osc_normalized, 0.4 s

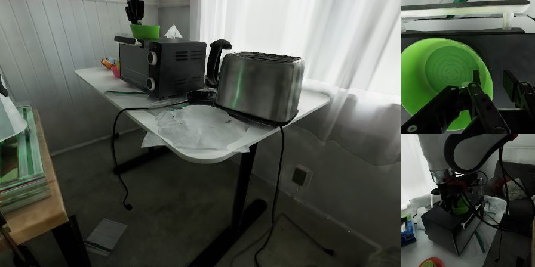R 503 242 241, -3 -16 -99, 0 99 -16, 34. Camera 114 -646 258, 57 66 -48, 77 -64 3

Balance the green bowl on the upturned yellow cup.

[0.000, 0.000, 0.001, 0.005, 0.000, 0.001, 1.00]
